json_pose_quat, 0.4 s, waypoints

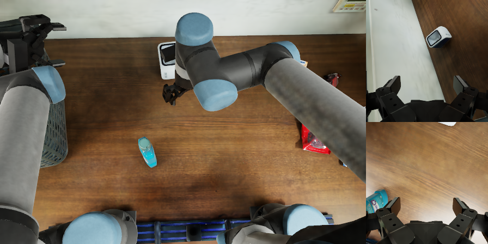R 382 15 194, -1 2 -100, 40 -92 -2, 85. L 465 341 337, 55 -58 -60, -56 27 -78, 85. Camera 19 57 894, 37 -4 -93, -4 -100 2
{"right": {"position": [0.382, 0.015, 0.194], "rotation": [0.010, -0.979, -0.204, 0.004], "gripper": 0.085}, "left": {"position": [0.465, 0.341, 0.337], "rotation": [0.120, -0.420, 0.788, -0.433], "gripper": 0.085}}

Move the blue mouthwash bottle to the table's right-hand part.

{"right": {"position": [0.357, 0.030, 0.196], "rotation": [0.011, -0.976, -0.219, 0.007]}, "left": {"rotation": [0.120, -0.414, 0.792, -0.433]}}
